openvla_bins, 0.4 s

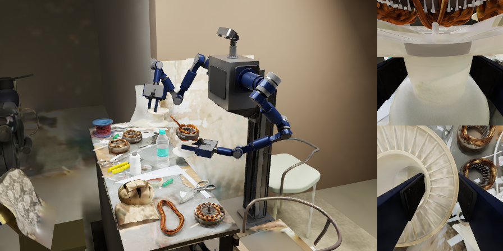R -239 -95 2220, -15 99 0, -91 -14 39, 39. L -15 110 1978, -95 -16 26, 30 -32 90, 75. Camera 897, 0 -94 -34

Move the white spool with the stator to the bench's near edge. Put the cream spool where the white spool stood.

127 128 128 128 129 129 0 83 114 176 128 148 134 99
